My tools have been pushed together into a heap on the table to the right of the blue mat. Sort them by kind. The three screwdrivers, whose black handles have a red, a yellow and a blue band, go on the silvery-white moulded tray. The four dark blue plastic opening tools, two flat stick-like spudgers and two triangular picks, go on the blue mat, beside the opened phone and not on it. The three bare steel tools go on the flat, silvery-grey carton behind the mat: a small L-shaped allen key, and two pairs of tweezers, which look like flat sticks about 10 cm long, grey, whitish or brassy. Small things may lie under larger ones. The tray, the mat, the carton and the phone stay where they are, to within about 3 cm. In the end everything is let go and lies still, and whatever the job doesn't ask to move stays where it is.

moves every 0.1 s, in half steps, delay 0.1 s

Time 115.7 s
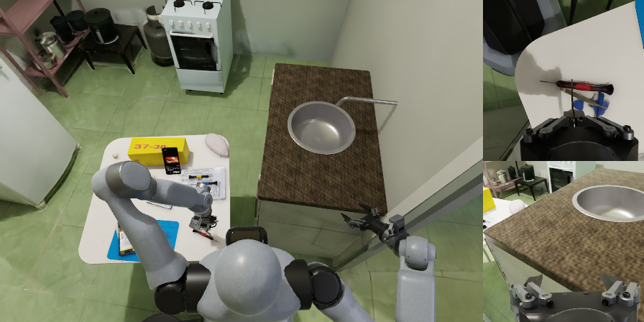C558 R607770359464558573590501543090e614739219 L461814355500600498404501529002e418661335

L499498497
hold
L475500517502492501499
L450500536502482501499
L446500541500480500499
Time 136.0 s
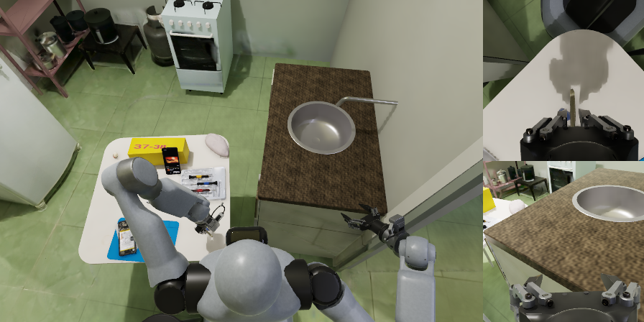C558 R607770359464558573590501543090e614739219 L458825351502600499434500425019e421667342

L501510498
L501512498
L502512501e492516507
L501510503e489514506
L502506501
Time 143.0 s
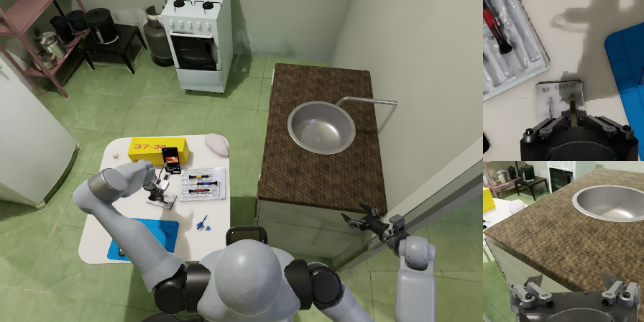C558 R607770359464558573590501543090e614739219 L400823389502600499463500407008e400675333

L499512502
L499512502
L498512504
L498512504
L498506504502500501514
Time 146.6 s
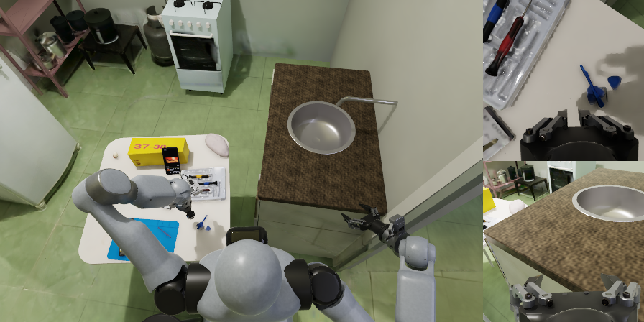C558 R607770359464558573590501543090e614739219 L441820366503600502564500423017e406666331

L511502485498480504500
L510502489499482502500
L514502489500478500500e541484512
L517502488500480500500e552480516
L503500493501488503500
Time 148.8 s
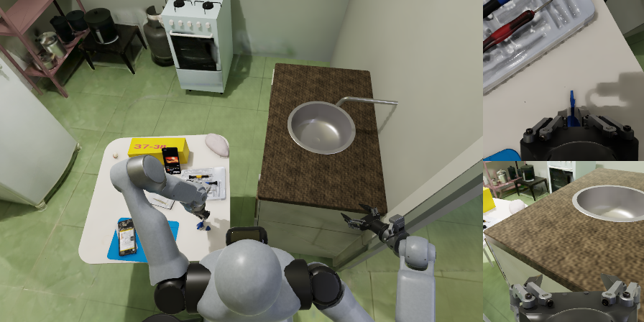C558 R607770359464558573590501543090e614739219 L451829368500600502588501452017e425668344

L502506501500500500483
L500502500500500500483
L499500502500500500490
L499500502500500500494
L500500500500500500494
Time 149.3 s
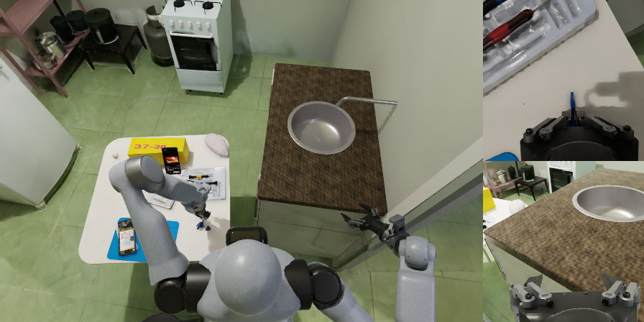C558 R607770359464558573590501543090e614739219 L452829368500600502588501452007e423669345

L501500498500500500494
L500486500
L500470500
L501440503
L502422501
L501446503
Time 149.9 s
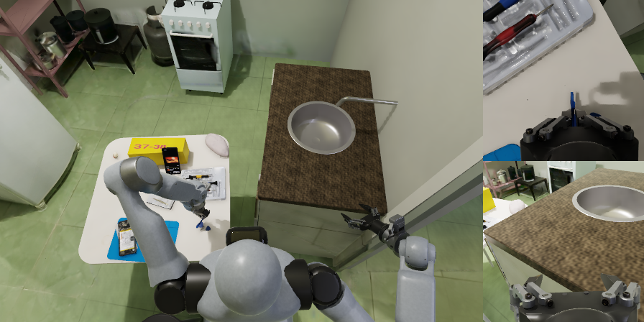C558 R607770359464558573590501543090e614739219 L451821368500600501588501452007e423665341

L501482503
L500500496
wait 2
L475500482500506500494
L450500466500514500494
L449500463498512499494
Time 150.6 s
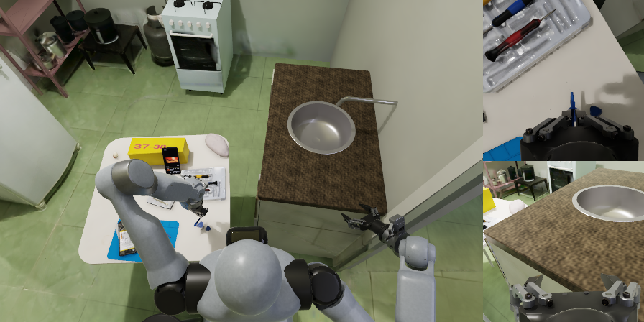C558 R607770359464558573590501543090e614739219 L447817365500600502585501447007e420660335

L451498464498510499494e498480477
L443498460500514500494e503476475
L433498455499516502494
L461500471500508500494
L462500473500510500494
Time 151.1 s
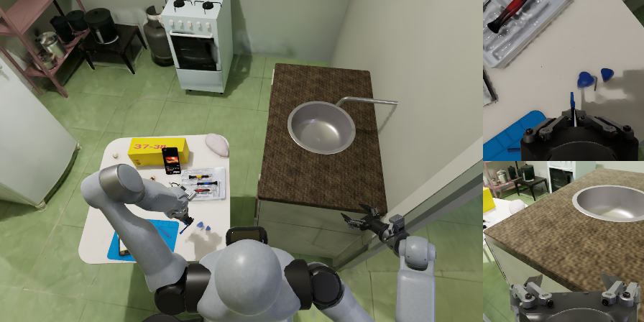C558 R607770359464558573590501543090e614739219 L434817356501600501579500438007e415656328

L450498466500518500494e489488475
L437498455500518500494e487486472
L460498472499510502494
L463500471499512502494
L452500466500522500494
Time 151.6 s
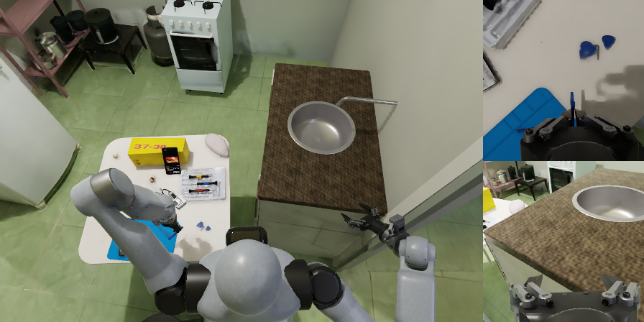C558 R607770359464558573590501543090e614739219 L424817349501600502568501427007e412654323

L442500458498522499494
L440502459500524500494
L442502460500528500494
L456502466498520499494
L468516478500518500494
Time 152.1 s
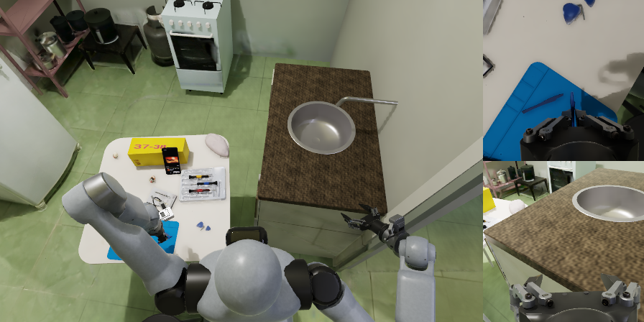C558 R607770359464558573590501543090e614739219 L410818339502600501549500413007e409654320

L474526486502520501494
L477528483500518500494
L485518491500510500494
L491516496
L497518501
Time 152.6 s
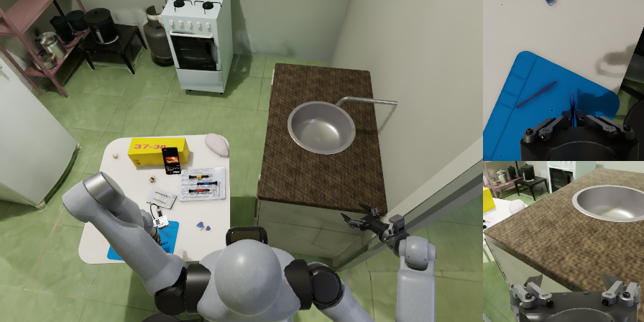C558 R607770359464558573590501543090e614739219 L406823336502600501539500408007e407657322

L499518502
L498514504
L499512502
L499512502
L499512502
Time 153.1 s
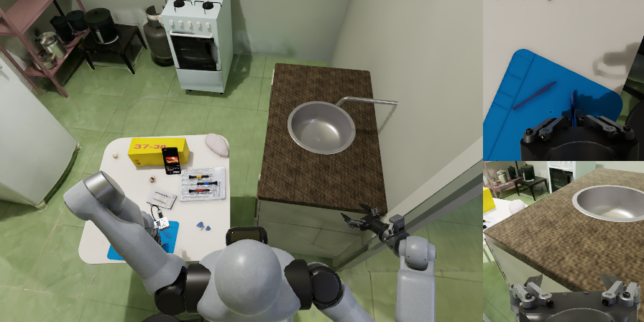C558 R607770359464558573590501543090e614739219 L406826336502600501539500408007e405660324

L498512504
L498508504500502500514
L499502502500502500512
L501500503500500500509
hold
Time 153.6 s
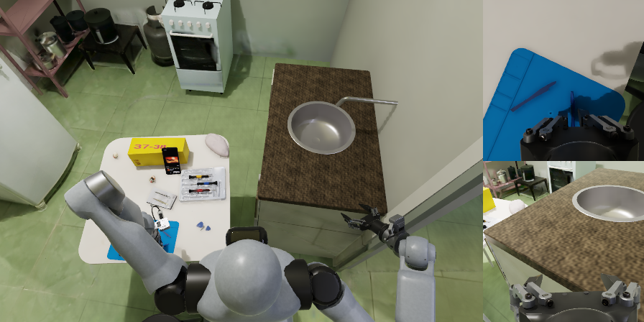C558 R607770359464558573590501543090e614739219 L406828336502600501538500408017e405661325

hold
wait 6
L500474500500502500500
L500448500500504500500
L521448521502512501522
L543464536502518501523
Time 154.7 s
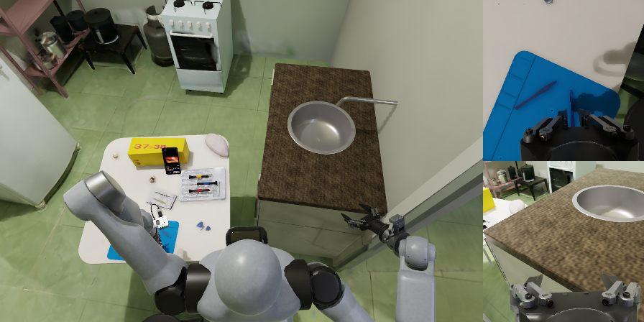C558 R607770359464558573590501543090e614739219 L406822337502600500536500407020e408657323

L552474540500520500516
L556488541500520500500
L558500545503524499500
L560506546501526498500
L538504531500516500500
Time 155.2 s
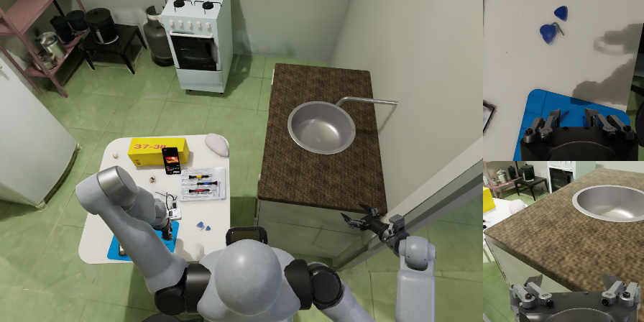C558 R607770359464558573590501543090e614739219 L419818347502600501518500402039e417654326

L539504534500518500500
L549506536500526500500
L551504542500526500500
L546504535500524500500
L538504531501524498500e504512515
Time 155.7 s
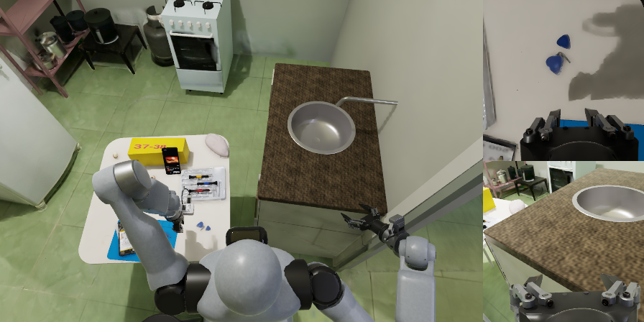C558 R607770359464558573590501543090e614739219 L431819355501600500499500400039e423656332

L535504525501522498500e493512510
L526504521501516498500
L521502516500514500500
L517502515500514500500
L516502512500512500500e488508503
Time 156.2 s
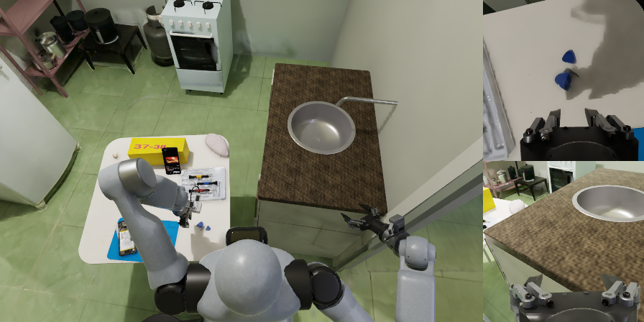C558 R607770359464558573590501543090e614739219 L438820361502600500481500402039e424658335

L512502508500510500500e480508500
L514500509501508498500
L511500510501508498500
L510502507500508500500
L510502507500508500500
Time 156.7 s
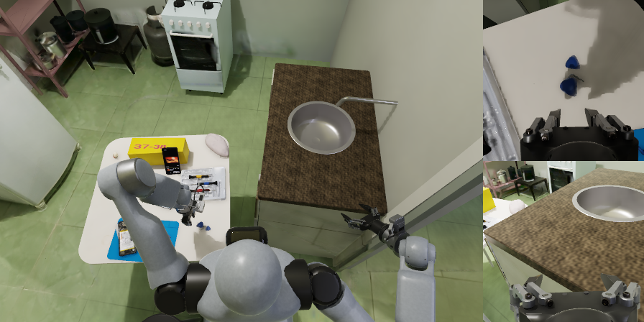C558 R607770359464558573590501543090e614739219 L440820363502600500474500403039e423659336

L506500505e483506499
Le480506495
hold
hold
hold
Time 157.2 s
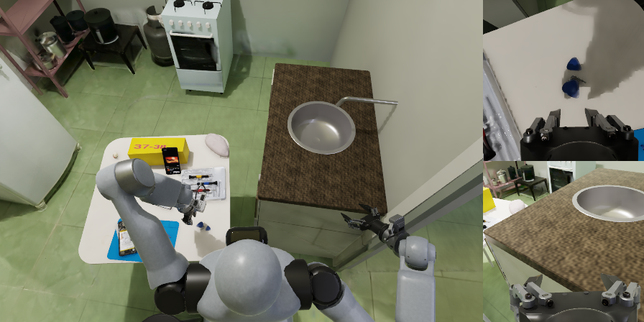C558 R607770359464558573590501543090e614739219 L441820363502600500472500404039e422660336

hold
L525518494
L548534487500502500500
L540526485
L520524490e490526517
L510532498e483534518
L510528498
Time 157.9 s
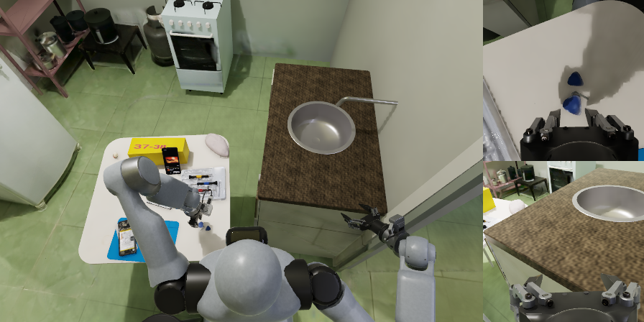C558 R607770359464558573590501543090e614739219 L448826362501600500471500404039e423665341

L504516500
L501506503502500501486
L499502502500500500486
L499498502500500500489
hold
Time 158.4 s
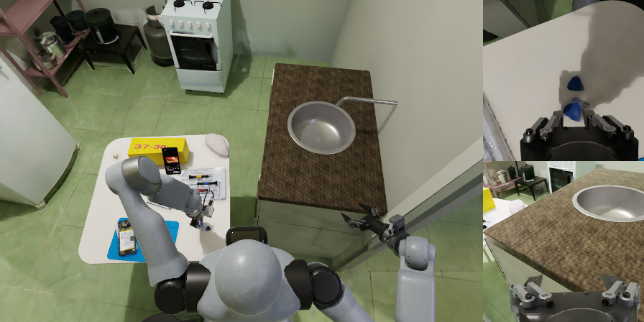C558 R607770359464558573590501543090e614739219 L449829361502600499471500404029e422667343

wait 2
L500484500500500500506
L498468499
L500442500e484458455
L500424500e481444441
L505448504
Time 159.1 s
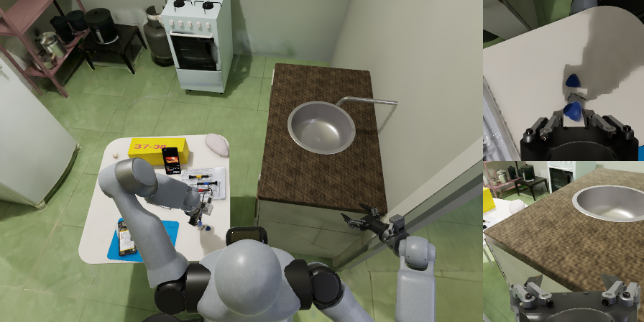C558 R607770359464558573590501543090e614739219 L448819361501600499471499404029e421662338

L505480504
L502500496
hold
hold
L475500488
L446500479500496500500
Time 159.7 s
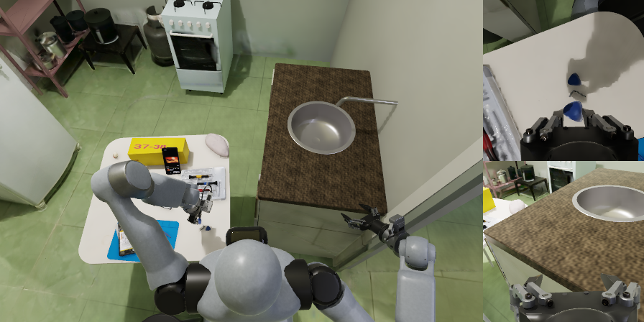C558 R607770359464558573590501543090e614739219 L448817361502600499470500404029e419658333

L439500480500494500500
L439500478500494500500
L435500479502494501500
L428500475502492501500
L455500483
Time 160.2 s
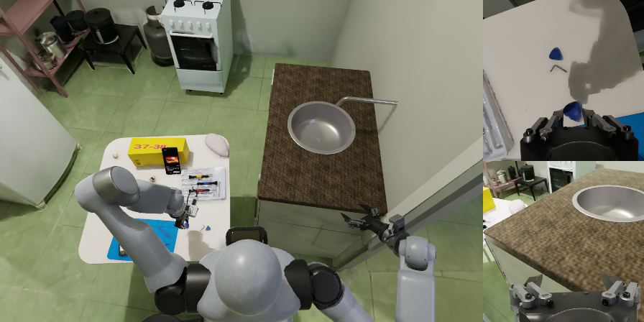C558 R607770359464558573590501543090e614739219 L432817356502600500474500403029e412657326

L454500485500494500500
L444498483501494498500
L427500477500492500500
L453500487500494500500
L452500489502492501500
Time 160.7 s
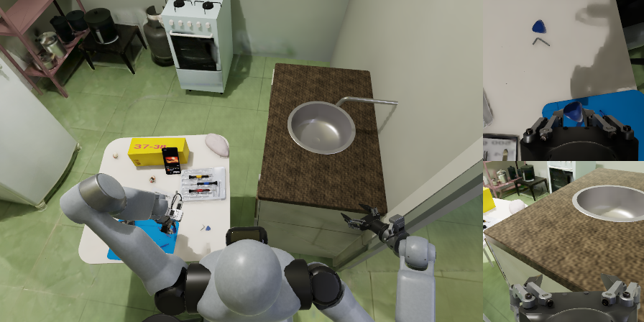C558 R607770359464558573590501543090e614739219 L418817350502600499480500402029e406656319

L441500484502492501500
L427500477500490500500
L452500489500492500500
L461514493502492501500
L465524490502492501500
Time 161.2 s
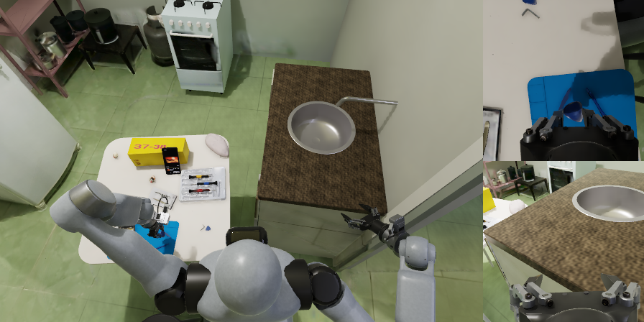C558 R607770359464558573590501543090e614739219 L406818347502600501486501401029e402657315

L463528485500492500500
L469522490500494500500
L480514495
L491516500
L497518501
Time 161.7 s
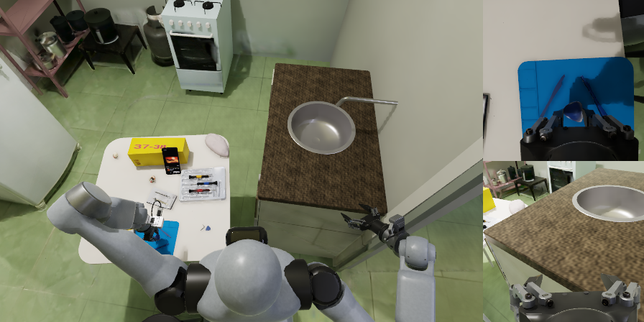C558 R607770359464558573590501543090e614739219 L400823345502600501490501400029e398660316

L499518502
L499514502
L498512504
L499512502
L498512504
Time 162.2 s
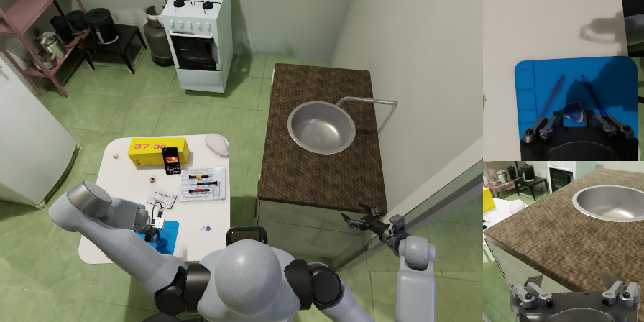C558 R607770359464558573590501543090e614739219 L400826345502600500490501400029e397663318

L499514502
L499508502
L499504502500500500514
L498500504500500500511
L499500502500500500508
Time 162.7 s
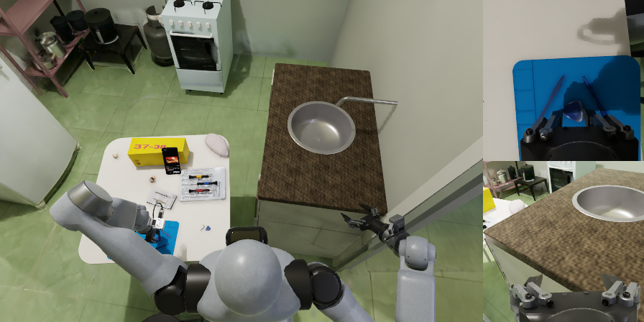C558 R607770359464558573590501543090e614739219 L400828345502600501490501400035e396664319

hold
hold
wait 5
L500476500
L500452500
L524448509501496503493
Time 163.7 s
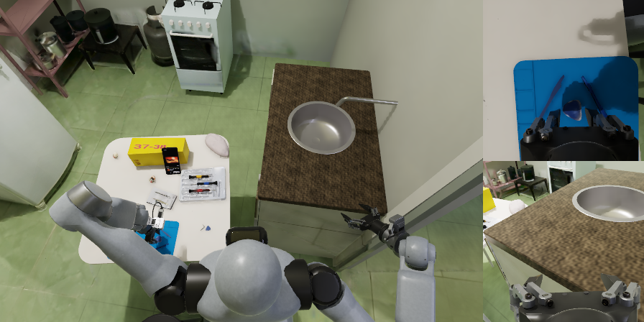C558 R607770359464558573590501543090e614739219 L400824345503600500490500400039e398662318

L550458512501494503493
L557470511500498500495
L558486514501498498500
L566498515500496500500
L575504515500496500500
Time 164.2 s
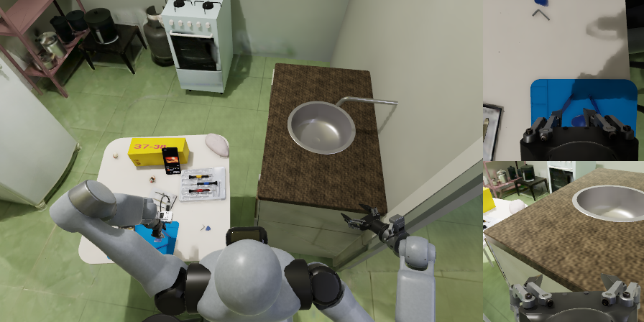C558 R607770359464558573590501543090e614739219 L413818348502600501497501400034e403657317

L576504516500498500500
L575506515500496500500
L576506516501496498500
L575506515501496498500
L574504517500494500500
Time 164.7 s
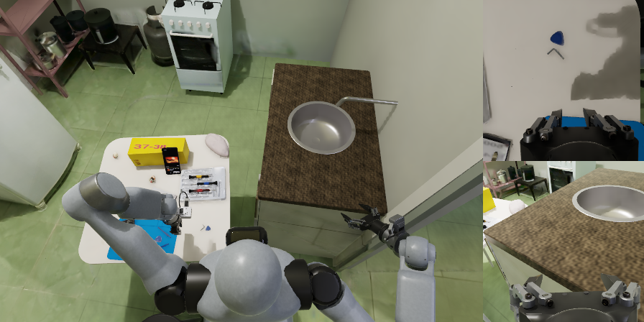C558 R607770359464558573590501543090e614739219 L430819352502600501502501400034e406659324

L568504514500494500500
L546504510
L535504510500498500500
L533502511500494500500
L533502511e533498524
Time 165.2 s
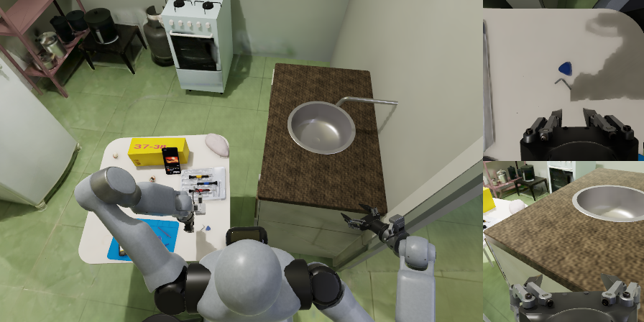C558 R607770359464558573590501543090e614739219 L443820354502600500507500400034e410662330

L525502507500496500500e538494522
L519502507
L515502507
L513502506502498501500
L511500505e526494510
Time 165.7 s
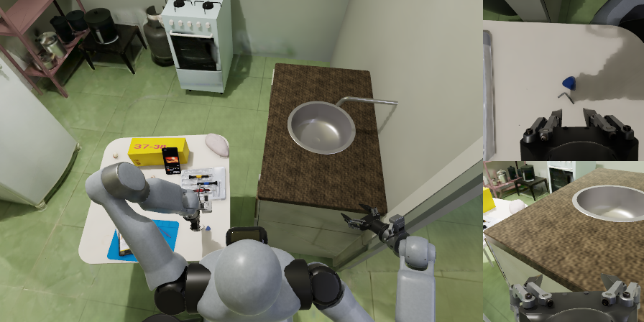C558 R607770359464558573590501543090e614739219 L449820356502600501511500401034e416662334

L512500503e533492511
L507500503499498502500
L506500505
L505500504
hold
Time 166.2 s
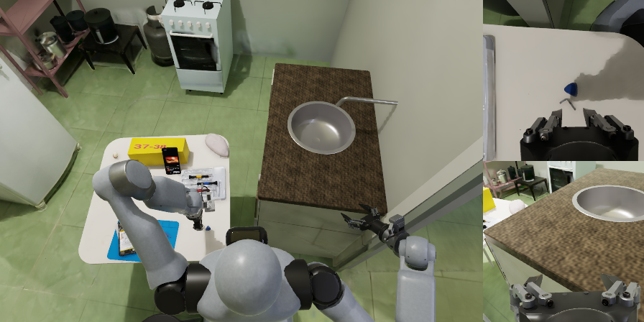C558 R607770359464558573590501543090e614739219 L451820357502600500512500401034e420662337

hold
hold
L522520504
L548538507
L536528503
L516524503
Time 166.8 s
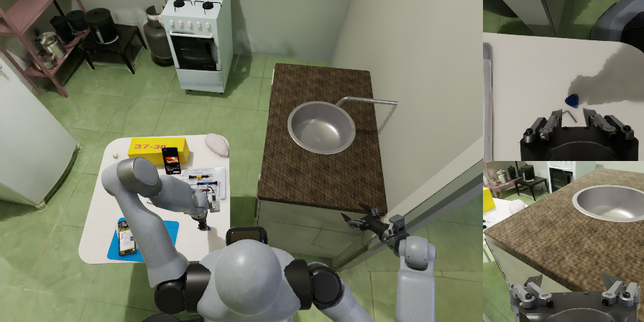C558 R607770359464558573590501543090e614739219 L457825357502600500512500401034e422666341

L506530505
L504526500
L502516501
L501506503502502501485
L501504503502502501485
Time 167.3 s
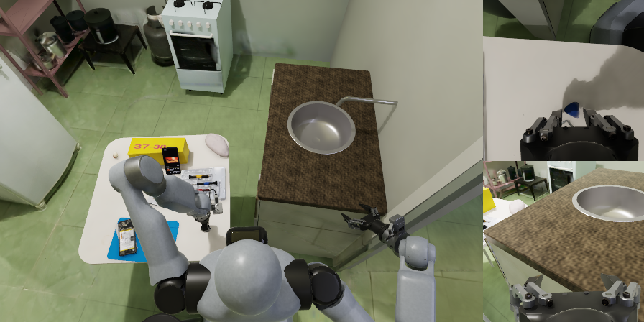C558 R607770359464558573590501543090e614739219 L458829357502600500512500401031e424670345

L501504503500500500489
L500498504
L498498504
L498500504
L498484504503500499506
L500468504
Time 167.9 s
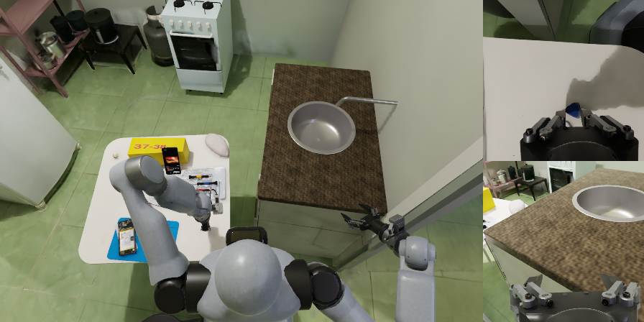C558 R607770359464558573590501543090e614739219 L458828357502600500512500401023e424668343

L501440503
L500422500
L500446504e508452460
L501482503e511480485
hold
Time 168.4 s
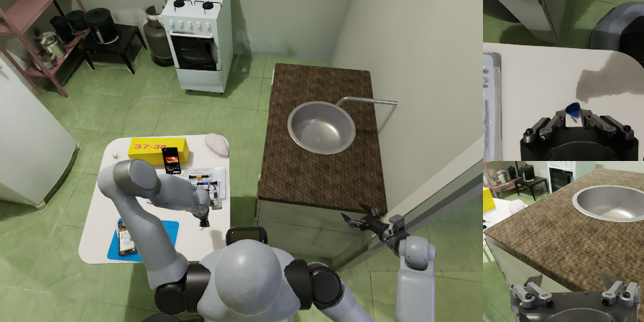C558 R607770359464558573590501543090e614739219 L458817358502600501512501401023e423659336

hold
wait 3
L470498499
L439498498500496500500
L442500497499494502500
L443500495499494502500
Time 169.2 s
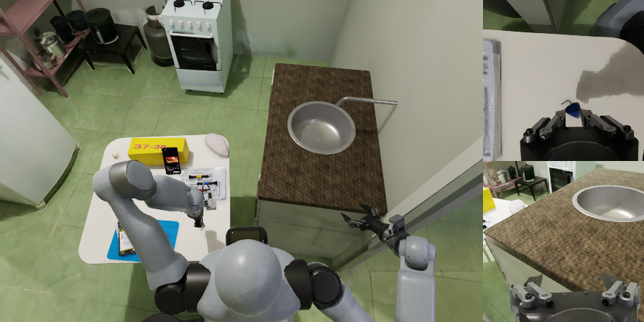C558 R607770359464558573590501543090e614739219 L450817357501600501513501401023e420658333

L435500496500494500500
L427500495500492500500
L427500497500492500500
L426498498500492500500
L426498498500492500500
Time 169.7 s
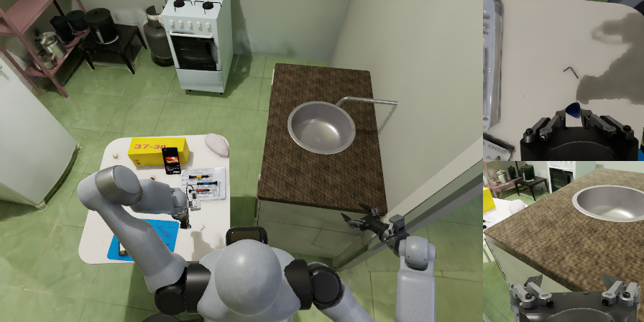C558 R607770359464558573590501543090e614739219 L433817356502600501518501402023e413657327

L427498497500492500500
L424500498500490500500
L428500499500490500500
L426500498500490500500
L424498498500490500500
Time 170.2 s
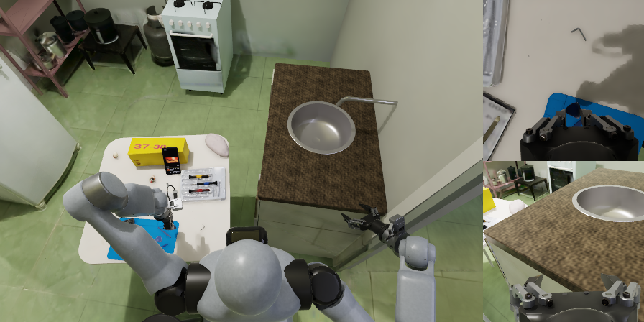C558 R607770359464558573590501543090e614739219 L417817355502600501524500403023e407657321

L426498498499490502500
L426500498501488503500
L424502498502486501500
L427502497500486500500
L439514498500488500500
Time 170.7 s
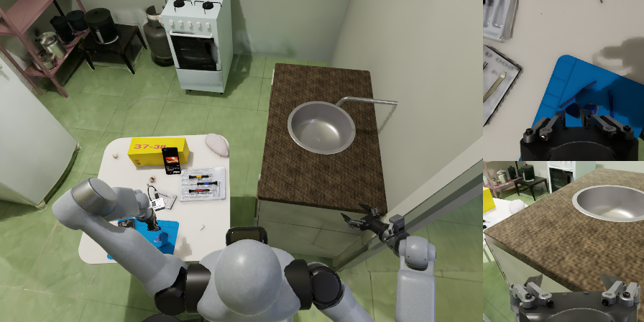C558 R607770359464558573590501543090e614739219 L397817354501600501535500406023e401658317

L453524500500490500500
L466528497500490500500
L473524501500492500500
L483514499
L492514498
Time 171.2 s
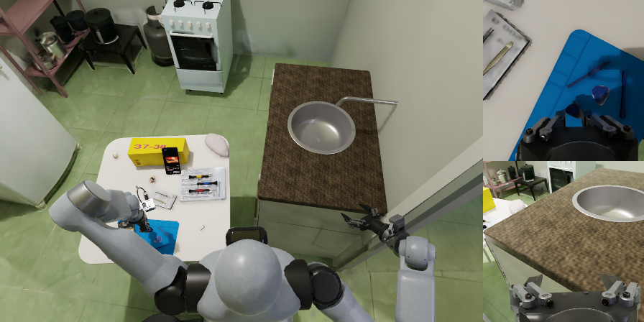C558 R607770359464558573590501543090e614739219 L389822354501600501541500409023e397663318

L498516499
L500518500
L499516502
L500514500
L500512500
